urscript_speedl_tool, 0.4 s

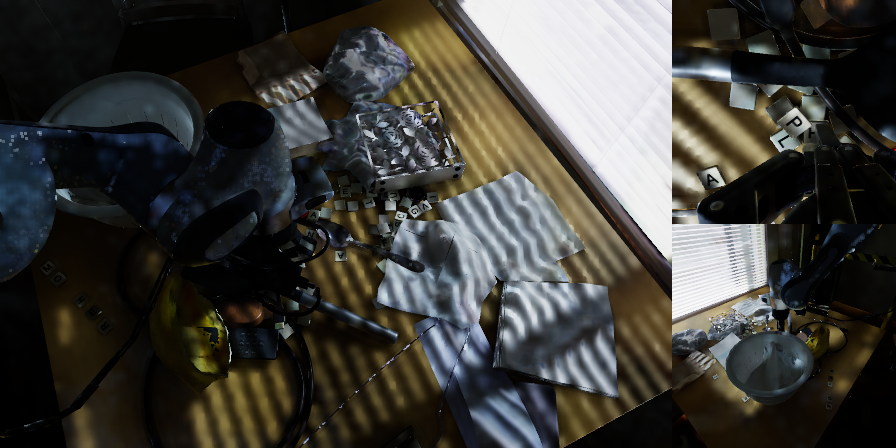R -111 750 326, 0 100 0, -95 0 31, 0. Camera 768, -3 89 46, 100 3 0

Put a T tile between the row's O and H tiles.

speedl(in_tool([-0.001, 0.000, 0.001, 0.00, 0.00, 0.00]), a=5)
rq_move(255)
